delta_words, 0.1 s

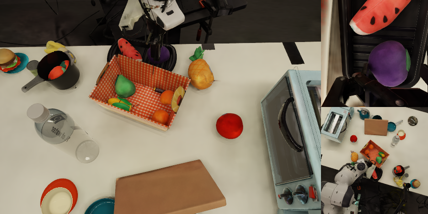R -14 581 520, -1 100 -1, 17 1 99, 87. Camera 631, -1 89 45, 100 2 0

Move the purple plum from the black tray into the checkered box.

R right 1 down 13 near 7 tipaway 0 open 1
